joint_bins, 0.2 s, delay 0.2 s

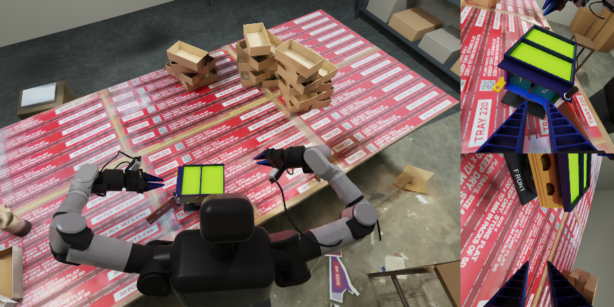R joints -44 -87 19 -104 52 -59 -43, 426 -171 196, 26 76 -59, 25 54 80, 28. L joints 25 120 11 -91 8 -74 1, 349 248 204, 14 -90 -41, -92 -27 28, 28. Camera -200 -37 1220, 55 -1 -83, -6 -100 -3

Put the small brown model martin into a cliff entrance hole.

141 126 122 132 124 128 107 70 131 133 131 127 126 131 135 69
